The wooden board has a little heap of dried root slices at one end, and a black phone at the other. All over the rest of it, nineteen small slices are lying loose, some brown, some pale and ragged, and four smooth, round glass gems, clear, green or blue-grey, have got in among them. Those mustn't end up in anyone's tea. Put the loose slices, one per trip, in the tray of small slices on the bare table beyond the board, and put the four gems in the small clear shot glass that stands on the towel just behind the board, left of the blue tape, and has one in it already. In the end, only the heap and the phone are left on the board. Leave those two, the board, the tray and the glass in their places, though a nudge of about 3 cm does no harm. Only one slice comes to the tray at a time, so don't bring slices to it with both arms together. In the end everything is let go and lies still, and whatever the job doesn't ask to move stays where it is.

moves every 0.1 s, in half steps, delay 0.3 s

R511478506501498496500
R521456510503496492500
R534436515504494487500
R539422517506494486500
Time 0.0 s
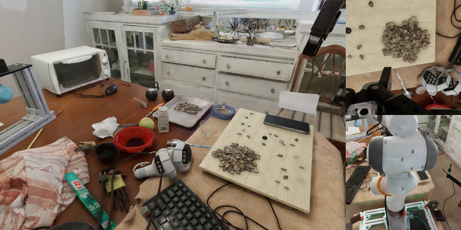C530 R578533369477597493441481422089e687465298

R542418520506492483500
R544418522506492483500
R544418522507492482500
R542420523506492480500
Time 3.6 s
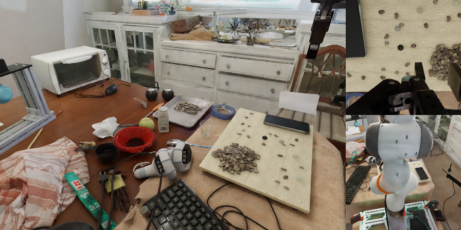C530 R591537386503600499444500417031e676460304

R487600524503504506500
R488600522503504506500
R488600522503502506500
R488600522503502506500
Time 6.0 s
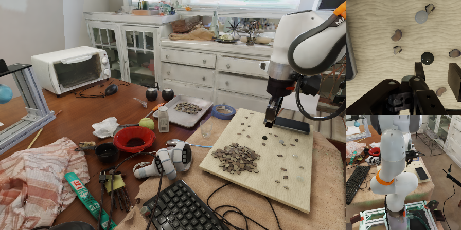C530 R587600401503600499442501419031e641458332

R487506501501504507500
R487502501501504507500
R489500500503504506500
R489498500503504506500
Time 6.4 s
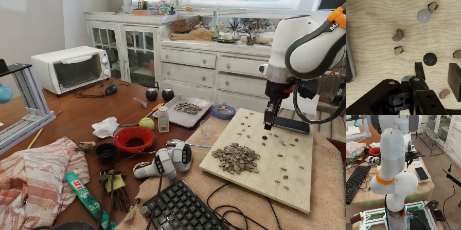C530 R586603402503600499441501419031e639459333

R489498500503504506500
R492500497503504506500
R496500496
R500502494
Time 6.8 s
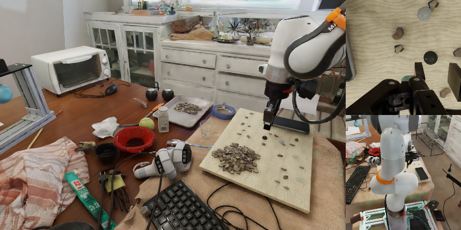C530 R586603402502600499441501419031e639459333

R502502493
R503500494
R501498496
R500496497
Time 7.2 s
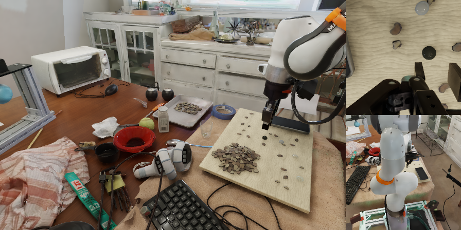C530 R585603403501600500440501420031e639459333

R500496500
R500496500
R500496500
R499496499
R503514497
R506530497
R506534497
R504542499
R503544503
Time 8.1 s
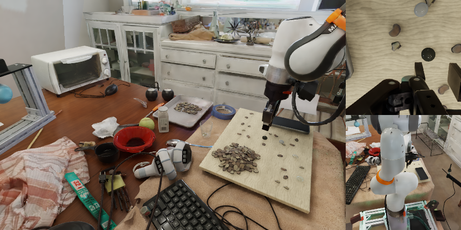C530 R585603402500600500440500420031e638459333

R501546504
R499542504
R499540504
R496536504
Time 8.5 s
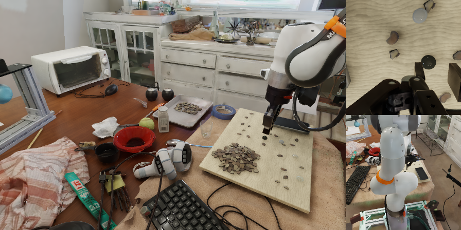C530 R586607401499600501438500421031e637460335

R496534504
R496534504
R496530504
R497524506
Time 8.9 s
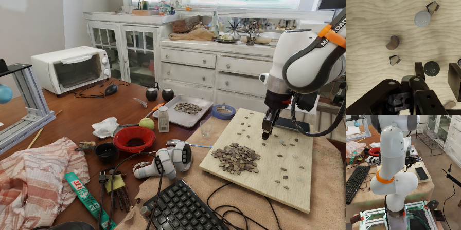C530 R586611401500600501438500422031e634461337

R497518506
R496514507
R496512507
R496512507
